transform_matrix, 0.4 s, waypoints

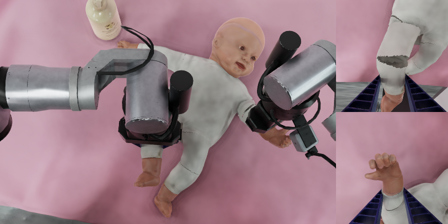R 362 -181 94, -20 -5 -98, -69 71 10, 40. L 264 53 126, -17 -3 -99, 14 -99 1, 46. Camera 191 2 1034, 16 3 -99, 20 -98 0
right matrix: -0.691 -0.694 -0.200 0.362 -0.700 0.712 -0.052 -0.181 0.178 0.105 -0.978 0.094; gripper: 0.040
left matrix: 0.976 0.135 -0.169 0.264 0.132 -0.991 -0.032 0.053 -0.172 0.009 -0.985 0.126; gripper: 0.046

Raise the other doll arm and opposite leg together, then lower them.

right matrix: -0.611 -0.791 -0.029 0.355 -0.787 0.604 0.125 -0.201 -0.081 0.099 -0.992 0.071; gripper: 0.029
left matrix: 0.996 0.077 -0.050 0.236 0.075 -0.996 -0.047 0.062 -0.054 0.043 -0.998 0.092; gripper: 0.030
